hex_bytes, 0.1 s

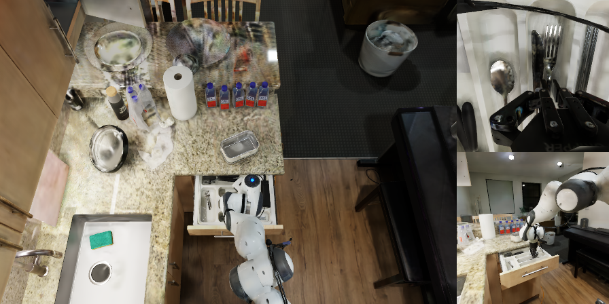R 107 1677 545, 0 100 -1, 1 -1 -100, 10. Camera 1585, 0 89 46, 100 -1 0

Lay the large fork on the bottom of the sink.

7F77E97E2800800800FE8
